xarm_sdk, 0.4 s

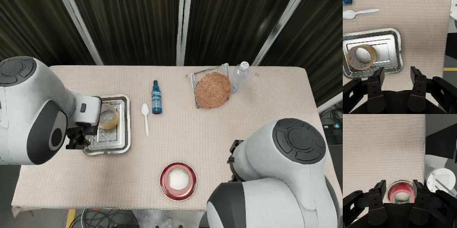R 293 -164 226, 0 1 -100, -100 1 0, 47. L 390 260 220, -1 0 -100, -100 -2 1, 46. Camera 209 3 837, 38 1 -92, 3 -100 0
right.set_servo_cartesian([293.2, -163.8, 226.3, 179.9, 0.6, -90.7])
right.set_gripper_position(469)
left.set_servo_cartesian([390.3, 259.9, 219.5, 179.2, 0.1, -89.1])
left.set_gripper_position(462)

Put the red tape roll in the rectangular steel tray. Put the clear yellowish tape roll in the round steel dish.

right.set_servo_cartesian([276.6, -115.1, 187.6, 179.9, 0.6, -89.7])
right.set_gripper_position(470)
left.set_servo_cartesian([423.0, 266.0, 183.9, 179.7, 0.1, -88.6])
left.set_gripper_position(463)
